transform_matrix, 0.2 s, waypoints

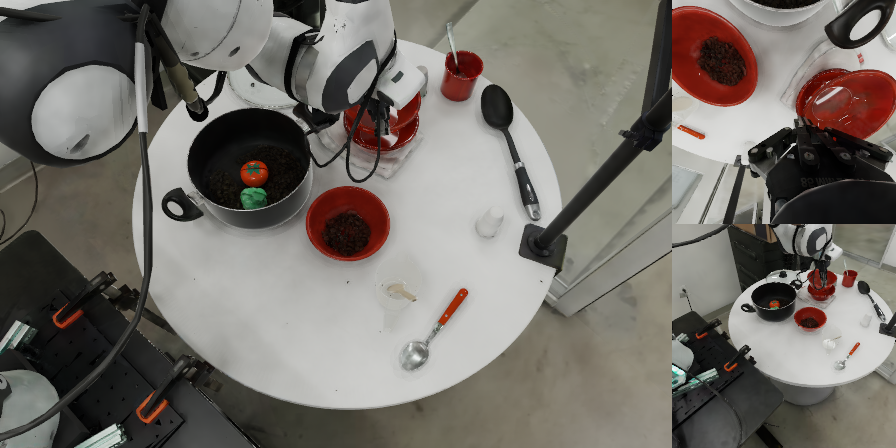R 747 -66 143, 20 -9 -97, 74 67 9, 4. Camera 248 -368 871, 34 30 -89, 64 -77 -1
matrix: -0.641 0.740 0.205 0.747 0.739 0.667 -0.094 -0.066 -0.206 0.091 -0.974 0.143; gripper: 0.004

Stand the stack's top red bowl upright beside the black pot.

matrix: -0.642 0.739 0.205 0.745 0.739 0.668 -0.094 -0.067 -0.206 0.091 -0.974 0.147; gripper: 0.000
